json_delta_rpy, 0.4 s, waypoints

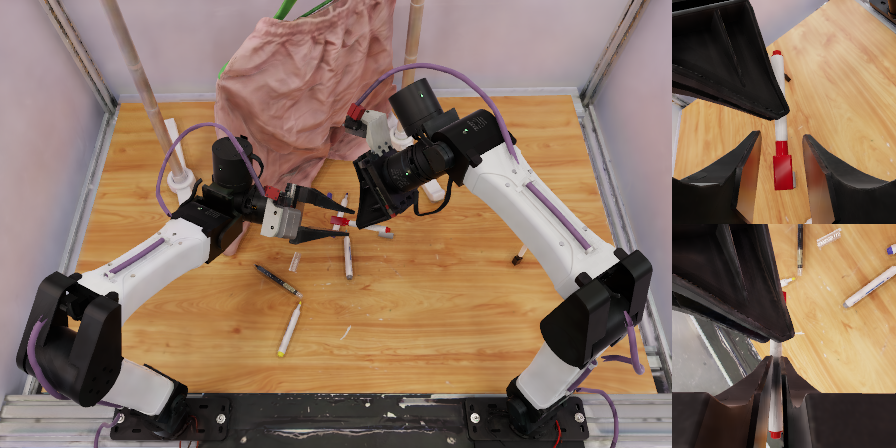R 259 -30 259, 5 71 -71, 72 -52 -47, 8. L 257 1 248, -21 -97 -8, -82 22 -53, 33. Camera -171 -9 979, 50 3 -86, 0 -100 -3

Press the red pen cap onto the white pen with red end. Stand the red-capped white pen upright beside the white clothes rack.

{"right": {"position": {"x": 4.0, "y": -12.0, "z": -10.0}, "rotation": {"roll": -6.1, "pitch": -0.3, "yaw": 3.8}, "grip": 0.00}, "left": {"position": {"x": -6.1, "y": 30.0, "z": 18.0}, "rotation": {"roll": 3.9, "pitch": 7.0, "yaw": 6.0}, "grip": 0.39}}
